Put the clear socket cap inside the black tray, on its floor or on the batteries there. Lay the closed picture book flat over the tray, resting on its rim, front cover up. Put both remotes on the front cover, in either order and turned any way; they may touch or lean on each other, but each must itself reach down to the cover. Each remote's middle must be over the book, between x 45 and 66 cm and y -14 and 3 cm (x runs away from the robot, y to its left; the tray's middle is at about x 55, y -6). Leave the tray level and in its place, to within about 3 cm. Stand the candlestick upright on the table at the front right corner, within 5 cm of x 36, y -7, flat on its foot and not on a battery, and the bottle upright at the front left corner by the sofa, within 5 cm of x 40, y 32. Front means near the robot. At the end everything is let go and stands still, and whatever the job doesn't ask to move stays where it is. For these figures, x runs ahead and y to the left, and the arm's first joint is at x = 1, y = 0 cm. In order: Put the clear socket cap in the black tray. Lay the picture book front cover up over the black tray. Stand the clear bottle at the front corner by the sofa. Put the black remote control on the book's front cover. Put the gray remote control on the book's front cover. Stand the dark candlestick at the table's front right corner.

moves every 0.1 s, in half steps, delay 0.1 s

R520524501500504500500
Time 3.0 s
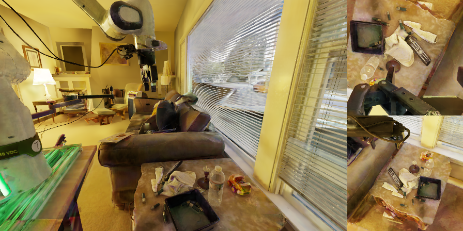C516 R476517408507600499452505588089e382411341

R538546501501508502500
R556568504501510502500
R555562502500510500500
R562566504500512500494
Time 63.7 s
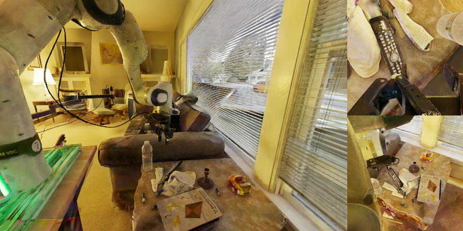C516 R489596440498600492423503563056e437446385

R555566518491476511500
R553572518492476512500
R555576518492474512500
R551568516494478511500
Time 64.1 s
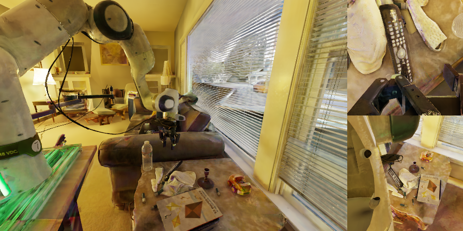C516 R497605441496599487416504554056e443457388

R547562514494480511500
R542554514494482511500
R536546514495484510500
R533538514495486510500
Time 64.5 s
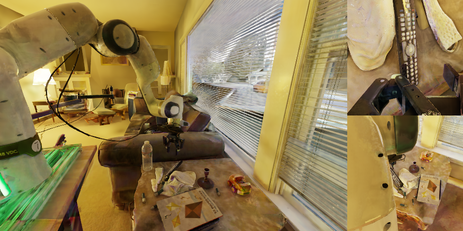C516 R503614442495599484411503546056e447468390

R528532510497488508500
R522526510497490508500
R519522507497492508500
R517518507497494508500
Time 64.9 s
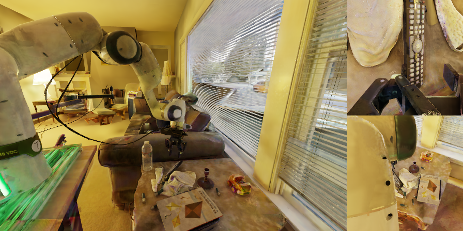C516 R506619442495598482409503541056e448475391

R517516507497494508500
R515516505498494507500
R514514504498494507500
R510508502499496508500
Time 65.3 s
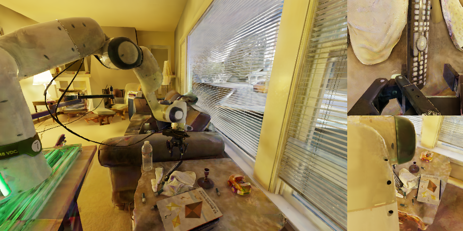C516 R508621443495598481408503539056e449478391

R506504500499496508500
R504500502499498508500
R501498502498498507500
R500498503498498507500
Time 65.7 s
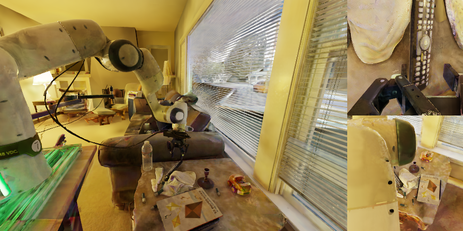C516 R509622443495598481407503538056e449480391

R500498503500498506500
hold
hold
hold
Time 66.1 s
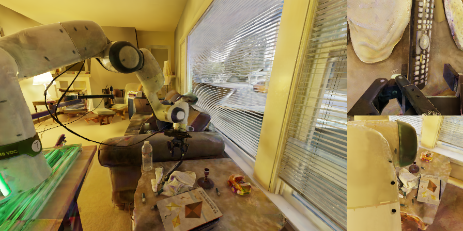C516 R509622443493598480407501537056e450481391

hold
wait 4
R496528493
R494552490
R494568487
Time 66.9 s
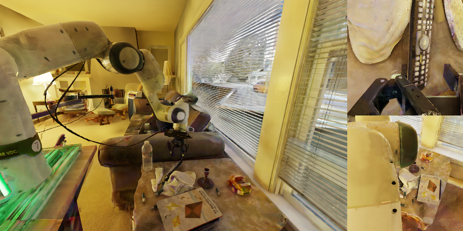C516 R509623443492598480407500537056e450483391

R501558492
R506554495
R511546498505502496500
R513542499505502496500
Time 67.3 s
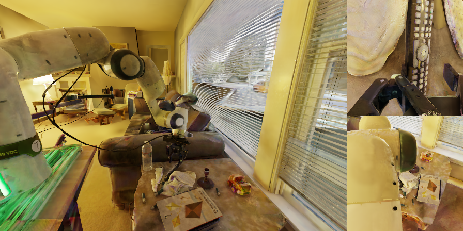C516 R506631440490597479407498537056e451488391

R514538501505502496500
R514534501503502495500
R513532502505500493500
R511528504505500493500
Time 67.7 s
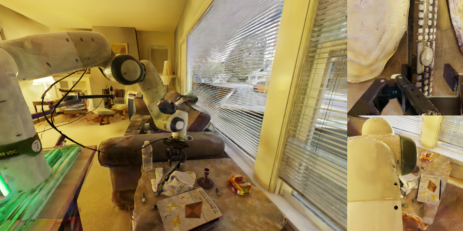C516 R506636439489597479407498538056e451492391

R511528504503500495500
R513526502503500495500
R513522502503500495500
R513516502503500495500
